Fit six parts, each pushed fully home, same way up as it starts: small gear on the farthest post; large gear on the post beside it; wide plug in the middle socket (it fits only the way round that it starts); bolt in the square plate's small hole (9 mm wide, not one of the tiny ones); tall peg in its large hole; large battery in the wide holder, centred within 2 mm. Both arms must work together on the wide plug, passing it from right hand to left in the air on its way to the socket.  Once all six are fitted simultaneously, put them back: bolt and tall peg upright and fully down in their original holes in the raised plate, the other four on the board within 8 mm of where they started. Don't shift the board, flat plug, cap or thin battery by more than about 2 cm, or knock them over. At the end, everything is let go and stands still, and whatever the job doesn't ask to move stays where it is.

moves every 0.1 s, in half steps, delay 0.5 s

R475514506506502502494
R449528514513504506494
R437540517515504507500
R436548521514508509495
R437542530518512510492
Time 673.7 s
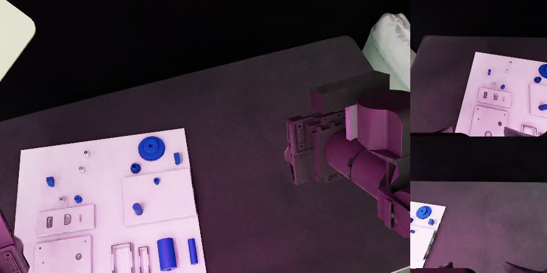C562 R542635313474563573595502532073 L422641274474569568594501535073

R431542536521514511500
R449538532516514508500
R451540532516514508491
R447538533518514510491
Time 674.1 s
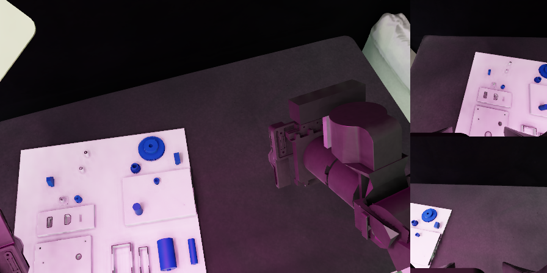C562 R534638314471559575594502535065 L422641274474569568594501535073

R436546533521514511500
R447544525514512509500
R449542525516512510492
R446536528520514511492
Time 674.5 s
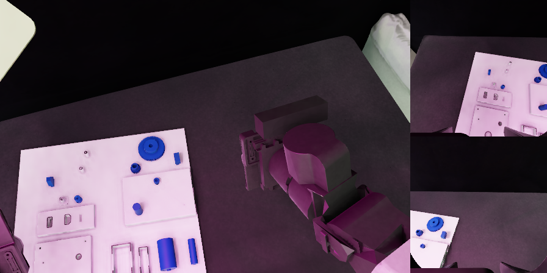C562 R523644316470551580594503533056 L422641274474569568594501535073

R435544531521514511500
R449542521515510507500
R451542521516510510491
R450536523520512511491
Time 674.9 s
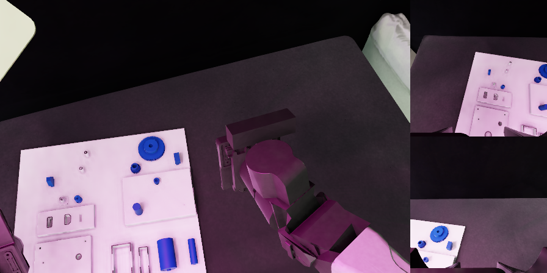C562 R513650319471544585595503531049 L422641274474569568594501535073

R438544528521512511500
R451544515514510509500
R454544516515510507493
R455536521516510510493
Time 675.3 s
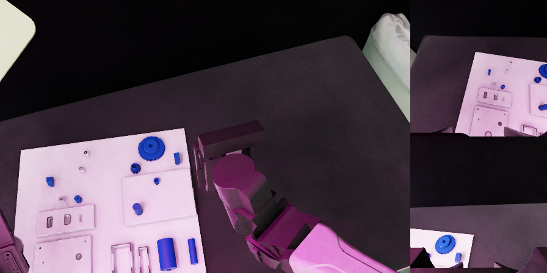C562 R503656323472535589596504529041 L422641274474569568594501535073

R447542525518510510500
R459552516509508503500
R475546511506506500500
R491536508503506497500
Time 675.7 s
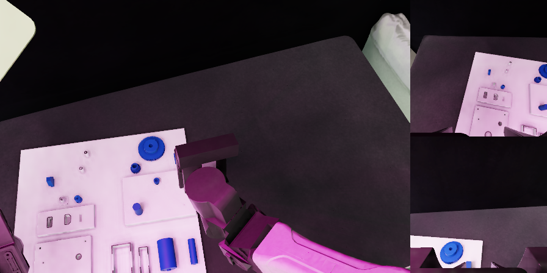C562 R493663325473527592596505527033 L422641274474569568594501535073

R497528508503504497500
R499532504500504494500
R500534500498502493500
R501536498497502491500
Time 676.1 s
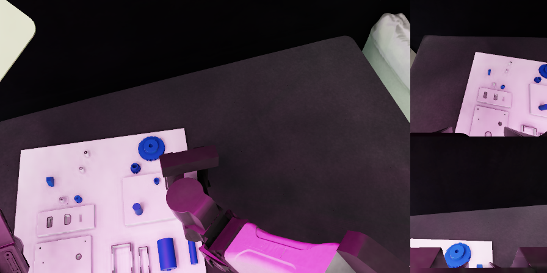C562 R486671328475522594597506524028 L422641274474569568594501535073

R501536498497500491500
R501536498497500491500
R501538498496500492500
R503536499496500492500
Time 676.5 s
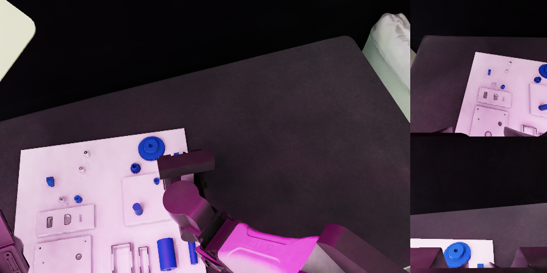C562 R486674329477521595597506522028 L422641274474569568594501535073

R503530499496500492500
R501524498497500495500
R501520498
R501520498
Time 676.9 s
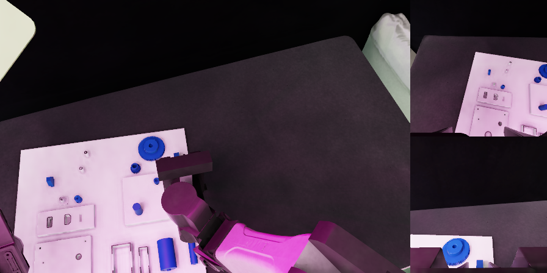C562 R486677329478522595597504522028 L422641274474569568594501535073

R501520498
R501520498497500495500
R503518499
R501510498
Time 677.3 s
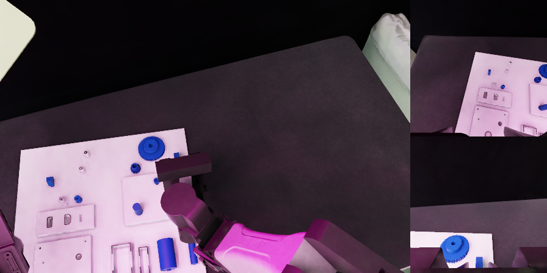C562 R486679329478523595597503522028 L422641274474569568594501535073

R501504498
hold
hold
hold
hold
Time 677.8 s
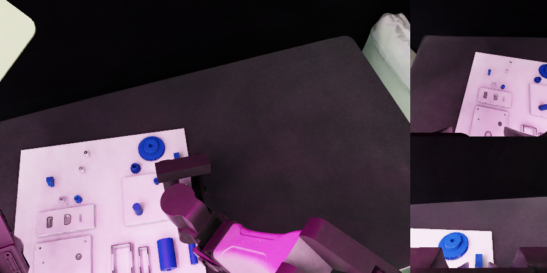C562 R486681329478524595598502522028 L422641274474569568594501535073

R501510504501502498500
R499520508
R501524511500504500500
R501516509
R501508509
R500502513503504505500
R499506515503504505500
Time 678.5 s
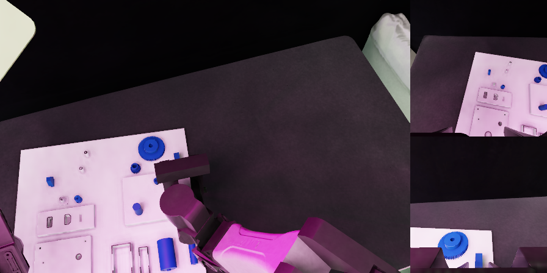C562 R486682329479524595598501522028 L422641274474569568594501535073

R500510513
R501510511
R503504509
R503498509
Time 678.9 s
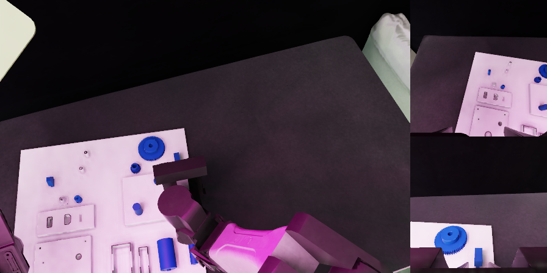C562 R486686329480525595598499521028 L422641274474569568594501535073

R504496508
R504496508
R504498508
R504498508
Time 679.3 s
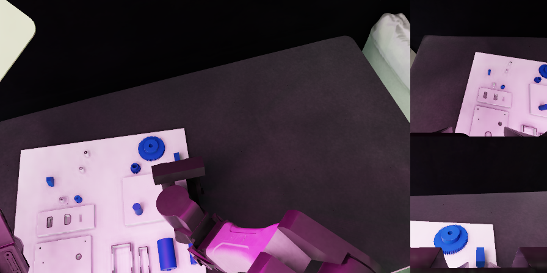C562 R485688330480525595598499521028 L422641274474569568594501535073

R504500506
R503500503
hold
hold
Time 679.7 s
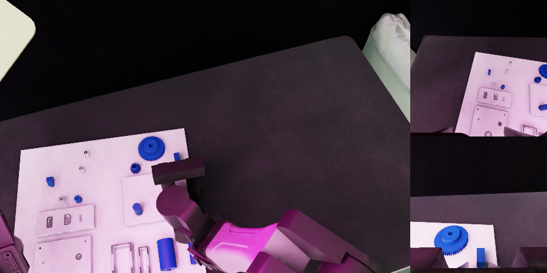C562 R485688330480525595598500521028 L422641274474569568594501535073

hold
R499502497500500500472
R499502497500500500472
R501502498500500500485
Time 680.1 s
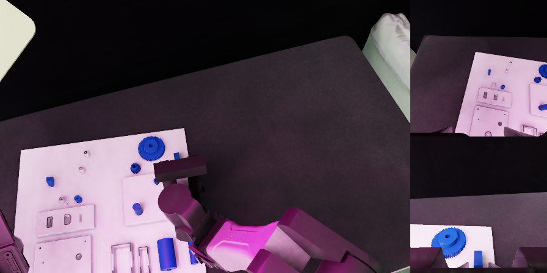C562 R485687331481524595598500520028 L422641274474569568594501535073

R501502498500500500491
R501502498501500498491
R501502498501500498491
R498484499502500501491
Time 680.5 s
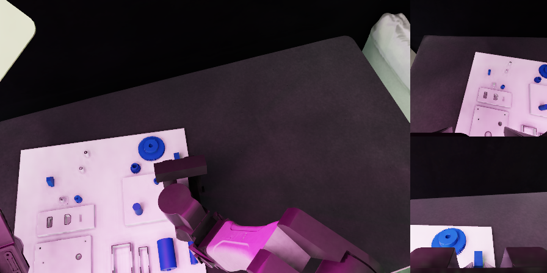C562 R485687331481524595598501520012 L422641274474569568594501535073

R497468501505500504491
R495444503508500509491
R495420503511500512491
R492394504515500518491
R493378502516500520491
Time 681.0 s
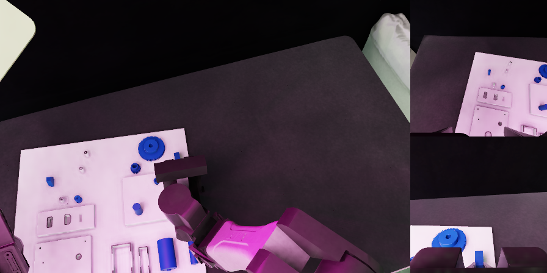C562 R485687331481524595598501520009 L422641274474569568594501535073

R482386485515500518491 L497506520498504499492
R468400470512502515491 L497512541496508499492
R470428469507502511491 L496512543496508499500
R456452456501500504491 L495518547494508500494
R455468447 L497518546494510500490
R450474441496504499491 L497514552496512501500
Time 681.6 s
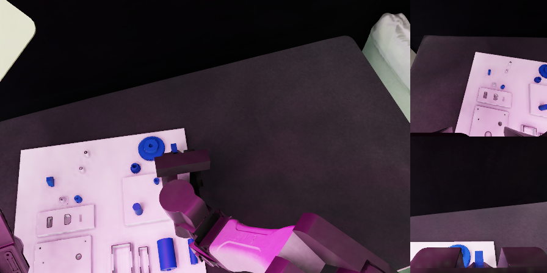C562 R484676332479517596598507520009 L422641274474569568594501535071

R444476433494504498491 L497516554496512499494
R444482433492506497491 L497518552494512498490
R451490437493508496491 L499518552494512498500
R455502439492508493491 L501520553494514498494
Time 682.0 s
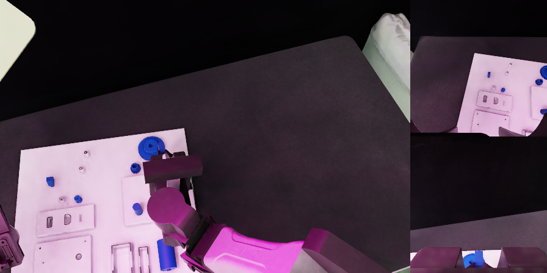C562 R478668327478512597597511520009 L421642279476571566594501533056

R456514437491508489491 L502524551494514498490
R456520437490508486491 L502524551492514497500
R455520434490508486491 L511530550492514497494
R455516434491506489491 L520534549491514497491
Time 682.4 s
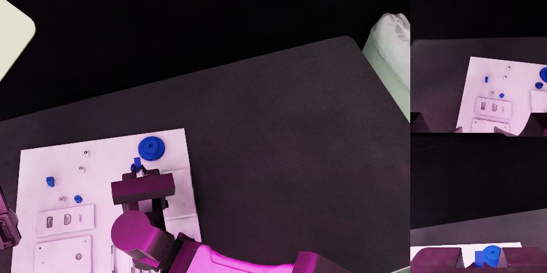C562 R468665318477513596597513521009 L420644286478572566596502530045

R458514435491506489491 L527540541489514496500
R463534439491506484491 L545552528485510495500
R468552443490508480491 L561560514483508494500
R487550462492506480491 L550550502485504495500
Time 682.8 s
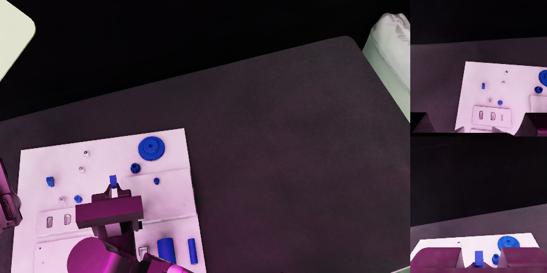C562 R456663307478516596597513520009 L419646295483574565597501524035

R507560479495506477491 L553558494485500495500
R520560492497504478491 L549570485480496496500
R517542499499504483491 L535570482480494496500
R511526499499504489491 L537568485482494496500
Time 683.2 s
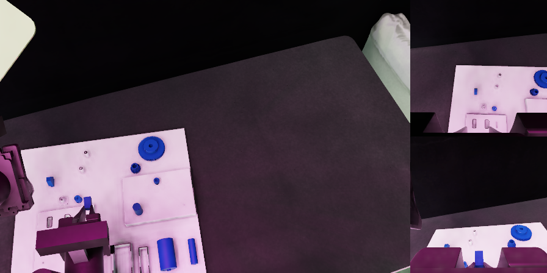C562 R445664296479519596597513519009 L423650301488576564598501518030

R508508501500502494491 L534564488482494496500
R506498500 L532564487482494498500
R506498500 L525558489484494499500
R506498500 L521556488485494499500
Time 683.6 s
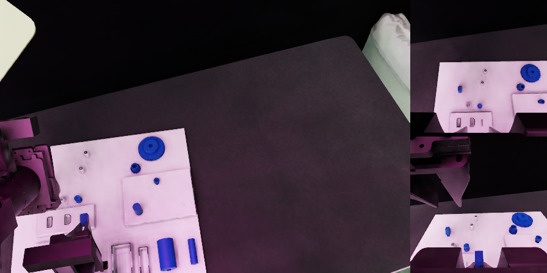C562 R444673292482523596598505518009 L433654302492578562599499514030

R506498500 L515552486485494499500
R504498499 L512550489485496499500
R502498501 L512548489487496500500
R502496501 L512548489487496500500
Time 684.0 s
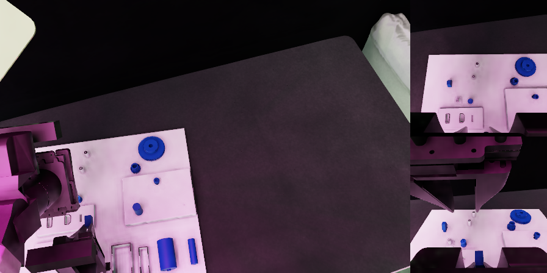C562 R444675292483524596599503517009 L438658302493581559599498514030

R500496500 L513548487487496500500
R500496500 L514548490487496500500
R500494500 L508544490487496500500
R500494500 L503540491489496501500
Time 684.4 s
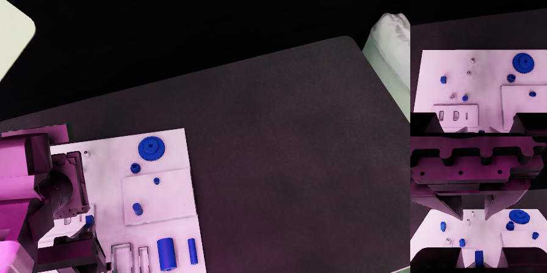C562 R445675292484524596599502517009 L442661301493582556599498515030

R500496500 L499536489489498501500
R500496500 L497534489489498501500
R500496500 L499534489489498501500
R500496500 L499534489491498501500
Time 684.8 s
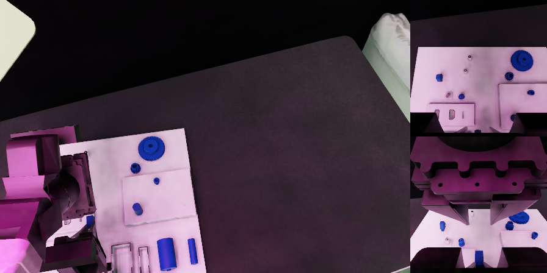C562 R445676292484524596599501516009 L444663301493583555599498515030

R500496500 L499530489491498501500
R500496500 L499520491494498500500
R500496500 L501506498
R500496500
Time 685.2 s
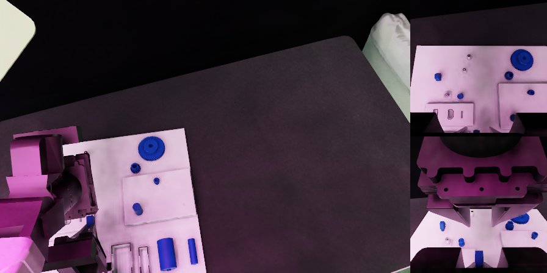C562 R445676292484524596599501516009 L444664301493584554599498516030

hold
hold
hold
hold
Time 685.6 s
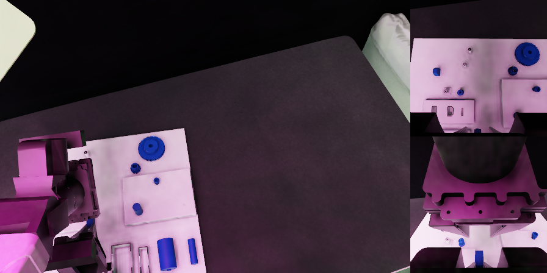C562 R445676292484524596599501516009 L444668300492586551599499516030

hold
hold
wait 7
L499508496496500501500
L501518492492500499500
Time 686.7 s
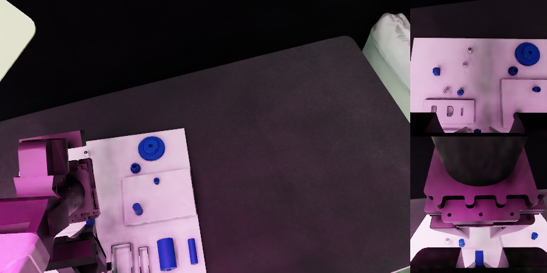C562 R445675292484524596599501516009 L444668300492586550599499517030

L501518492494500500500
L501524490492500499500
L499528489490500499500
L500532487488500498500
L500530487490500499500
L500528487490500499500
L500528487490500499500
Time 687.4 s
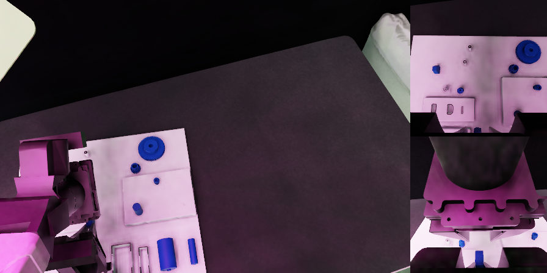C562 R445675292484524596599501516009 L444669299492587549599499517030

L500530487488500498500
L500530487488500498500
L499524489490500499500
L500516494
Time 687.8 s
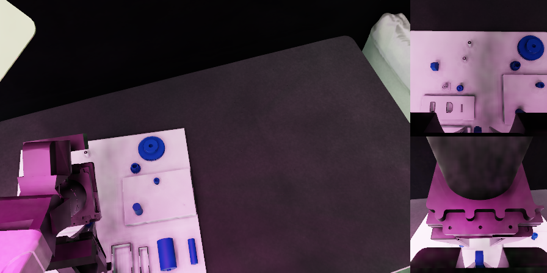C562 R445675292484524596599501516009 L444671298492588546599500517030

L499512496
L501512498
L500510500
L500510500
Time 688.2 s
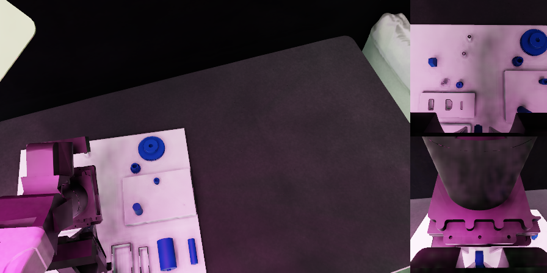C562 R445675292484524596599501516009 L445674296493590543599500517030

L500506500
hold
hold
hold
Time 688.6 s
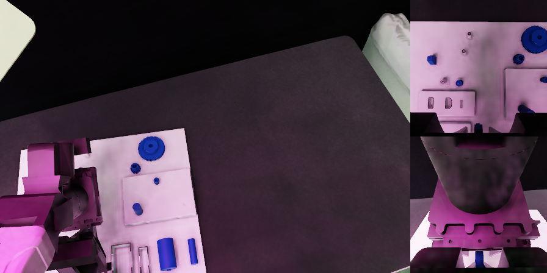C562 R445675292484524596599501517009 L445674296493591542599500517030

L500498500502500501470
L500498500502500501470
L500500500502500501484
L500500500502500501491
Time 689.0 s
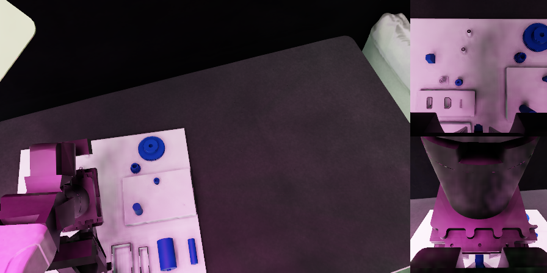C562 R445675292484524596599501517009 L445675296493591541599500517030

L500500500502500501491
L500498500502500501491
hold
hold
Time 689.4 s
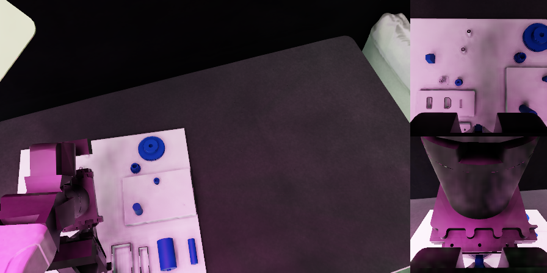C562 R445675292484524596599501516009 L445675296493591541599500517010

hold
hold
hold
L497496501
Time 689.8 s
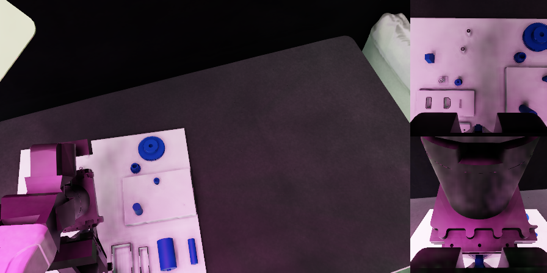C562 R445675292484524596599501517009 L445676296493591541599500517010

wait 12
R497498501500502500517
R498498499500502500517
R500500500500500500516
R504510499
R507514498
R507514498
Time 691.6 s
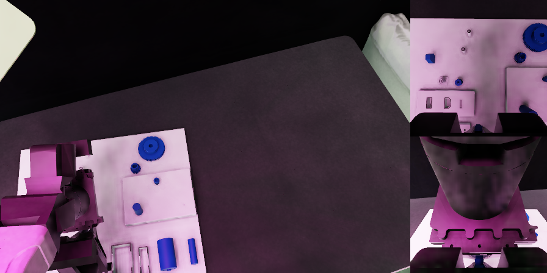C562 R445675292484524596599501517009 L445676296493591541599500517010

R510510476
R513504456
R539492458497494497500
R563478464495486496500
